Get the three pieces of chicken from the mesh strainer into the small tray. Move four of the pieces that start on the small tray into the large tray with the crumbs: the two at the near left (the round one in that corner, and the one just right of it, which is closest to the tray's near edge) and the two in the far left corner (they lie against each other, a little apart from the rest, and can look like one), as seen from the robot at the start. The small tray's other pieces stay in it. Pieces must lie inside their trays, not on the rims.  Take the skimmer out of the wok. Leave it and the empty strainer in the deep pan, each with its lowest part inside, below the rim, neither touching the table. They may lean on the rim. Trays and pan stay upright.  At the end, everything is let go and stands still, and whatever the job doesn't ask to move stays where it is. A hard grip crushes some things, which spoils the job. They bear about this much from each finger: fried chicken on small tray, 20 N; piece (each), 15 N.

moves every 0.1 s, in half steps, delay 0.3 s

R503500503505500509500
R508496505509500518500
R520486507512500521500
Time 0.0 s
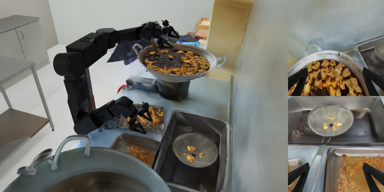C535 R504689450571566476467501406099e410708467 L547613547588535467456531416099e515610633

R533476507513500523500
R523482487494492534460e571252184
R517490483498496541460e589256278
R518498495506498543470e602290367
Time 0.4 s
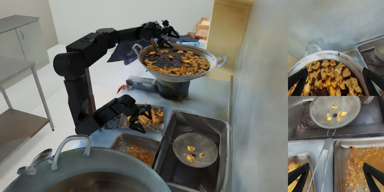C535 R505690455562577488467512406099e416697453 L547613547588535467456531416099e515610633

R522494485503502542490
R534490476498506533500
R543498494505508530500
R535498497500504517500
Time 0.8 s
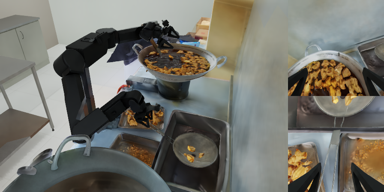C535 R507690457537593496469509405054e430665420 L547613547588535467456531416099e515610633

R538494492489506500500
R531504492486508492500e534464506
R532504499486506492500e539458507
R530490495484502491500
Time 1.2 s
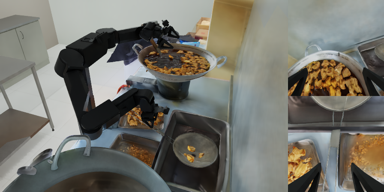C535 R511692458523597498464507407054e441651418 L547613547588535467456531416099e515610633

R530490495488504492500
R526496496491504493500
R528494494487504488500e526468505
R527492492484504485500e526466505
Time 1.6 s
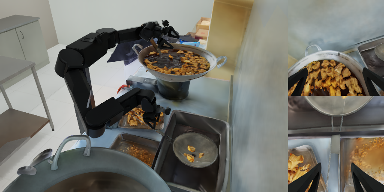C535 R514695459524597492462502408054e446647419 L547613547588535467456531416099e515610633

R521488492485500489500
R518486497492500490500
R514486497495500493500
R511486496
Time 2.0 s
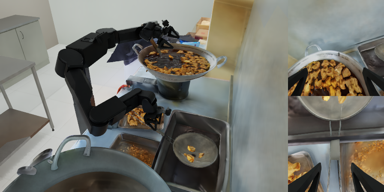C535 R516697458529594485459498409054e449646420 L547613547588535467456531416099e515610633

R511486496
R511486496
R511486496
R509486496
R507488497
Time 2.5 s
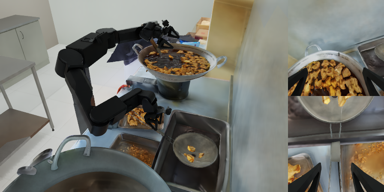C535 R517697458530594484459497409054e450645421 L547613547588535467456531416099e515610633

R504494500
hold
hold
hold
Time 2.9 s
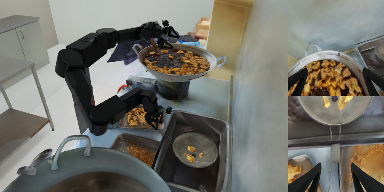C535 R518695458531593483459497409054e450645421 L547613547588535467456531416099e515610633

hold
hold
hold
hold
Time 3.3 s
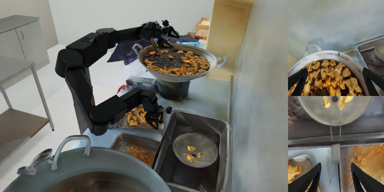C535 R518695458532593483459497409054e450645421 L547613547588535467456531416099e515610633

R504514499499502492500
R506526500498502484500
R494552507501500485500
R479580512500500489500
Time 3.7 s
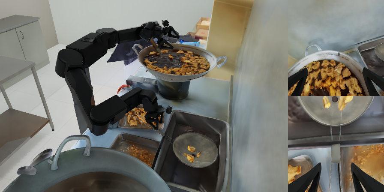C535 R521693456538590480458497409054e449647421 L547613547588535467456531416099e515610633

R473580512500500496500
R477564513501500497500
R484538508
R480534510504500505500
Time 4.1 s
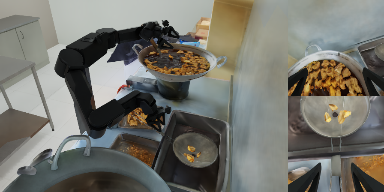C535 R522700456548585477458499409054e447653421 L547613547588535467456531416099e515610633

R480530510504500505460
R480530510504500505460
R479532508503500507460
R479532508503500507478
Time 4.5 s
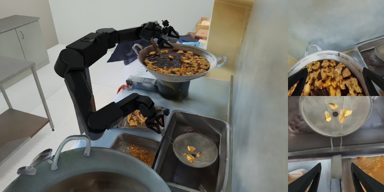C535 R522701456551582476458500409042e445656422 L547613547588535467456531416099e515610633

R485524506
R493514503
R494508502
R494508502
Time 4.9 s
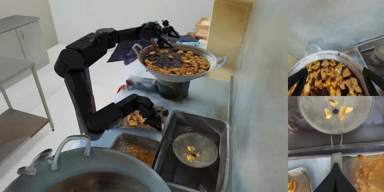C535 R521703457550583477458500409000e444658422 L547613547588535467456531416099e515610633

R495494498499498498500
R495478491498494494500
R495454482496492489500
R495438463492492486500
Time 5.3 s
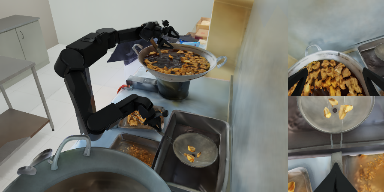C535 R521703457550583477458501409000e443658422 L547613547588535467456531416099e515610633

R499426458492492484500
R506416459493492481500e463472469
R510436470494496485500e476484481
R509460479496502491500
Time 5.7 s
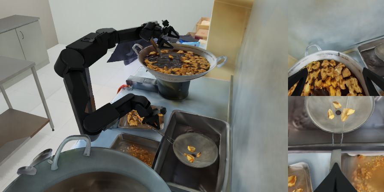C535 R518698456555581480465501406000e440656419 L547613547588535467456531416099e515610633

R502484489
R503486490
R505482490
R506482487
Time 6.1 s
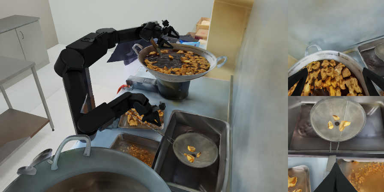C535 R519691454561576480468501405000e436654417 L547613547588535467456531416099e515610633

R504486488
R503488490
R504488494
R505488496
R505488496
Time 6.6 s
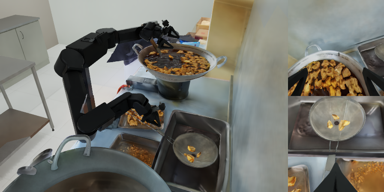C535 R519691453561576479467500405000e436654416 L547613547588535467456531416099e515610633

R505490496
R504496499
hold
hold
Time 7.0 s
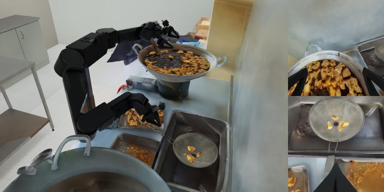C535 R519690452562576479467500406000e436654416 L547613547588535467456531416099e515610633

hold
R502514510503504503540
R503528518505510507540
R505540530504510511540
R507548540505508513528
R507530523503504507515
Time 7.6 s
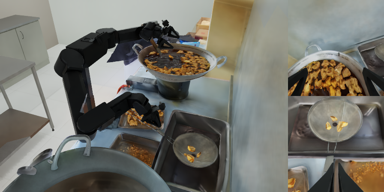C535 R519691452560577477463501407028e437654417 L547613547588535467456531416099e515610633

R506526511502502506506
R504530505503502507500
R503536507504502509500
R499536513505502509500e502530516
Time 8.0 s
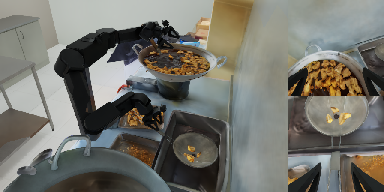C535 R519696456555580476460501409054e442656421 L547613547588535467456531416099e515610633

R496536512505500507500e495534515
R493538511504500505500
R482556513504502511500
R482556515504500511500
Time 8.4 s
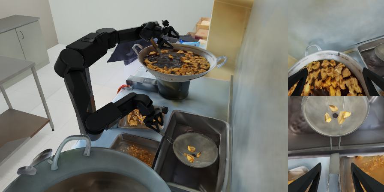C535 R522696455554580476459500409054e443657421 L547613547588535467456531416099e515610633

R487552516505500509500
R482550515505500509500
R483546517505500509500
R485536516505500507500
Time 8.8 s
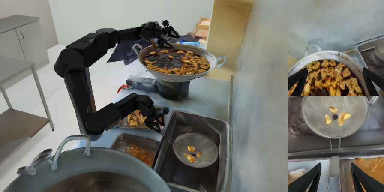C535 R522700455553582476459500409054e443659422 L547613547588535467456531416099e515610633

R485536516505500507500
R485536516505500507500
R485536516505500509500
R488528513503500507500
R495512504
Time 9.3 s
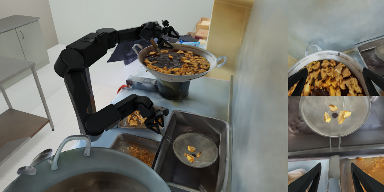C535 R521702456552583477459500409054e442660423 L547613547588535467456531416099e515610633

R498506501
R498506501
R498506501
hold
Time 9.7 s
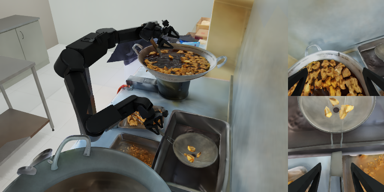C535 R520704457550583478459501409054e442662423 L547613547588535467456531416099e515610633

hold
hold
hold
R494504502
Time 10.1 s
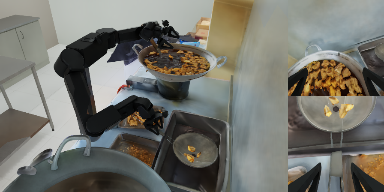C535 R520704457550584478458501409054e442662423 L547613547588535467456531416099e515610633

R491510505
R491510505
R495504504
R501496502499498498460
R501494502499498498460
R501494502499500498460
R500496500499500498476
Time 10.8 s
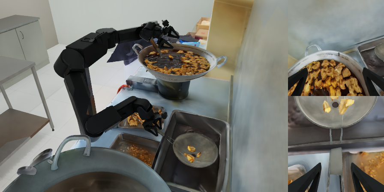C535 R519706457549584478458500409033e441663424 L547613547588535467456531416099e515610633

R502496499499498498476
R502496499500498500475
R500484494499498496490
R498470490497496493490
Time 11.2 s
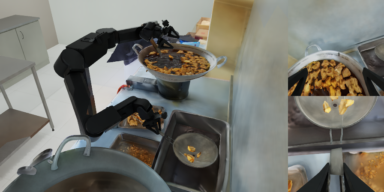C535 R519706457549584477458500409025e441663424 L547613547588535467456531416099e515610633

R498446484495492487490
R502428471493490481490
R506416464492490479490
R510412464494492479490
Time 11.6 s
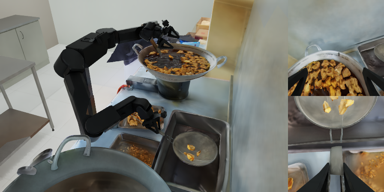C535 R518705458551584479462500408025e439662422 L547613547588535467456531416099e515610633

R512430476495494482490e480480482
R516446485497498486490e492488490
R515464490498500490490
R511476494
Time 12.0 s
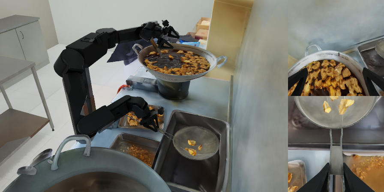C535 R517696454559579480468500405025e434659418 L547613547588535467456531416099e515610633

R510476492
R510476492
R508478493
R507482495
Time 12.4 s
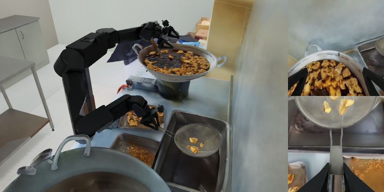C535 R517694453560578480468500405025e433659417 L547613547588535467456531416099e515610633

R506484493
R506486493
R507486495
R506490498
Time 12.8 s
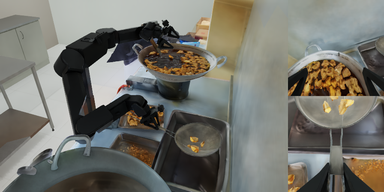C535 R517694453560577480468501405025e433658417 L547613547588535467456531416099e515610633

R503496501
hold
hold
R479490491495490498490
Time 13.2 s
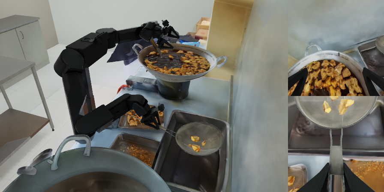C535 R518692452561576480468501405025e432657416 L547613547588535467456531416099e515610633

R459480481489482493490
R436474466486476492490
R426486464485472495490
R425502473485470501490
R428518478483470506490
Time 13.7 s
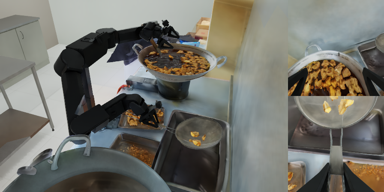C535 R515684449569570482479495402025e424652412 L547613547588535467456531416099e515610633

R439518480483472506490
R445514480483472506490
R449520485481474507490
R455522487479474508490
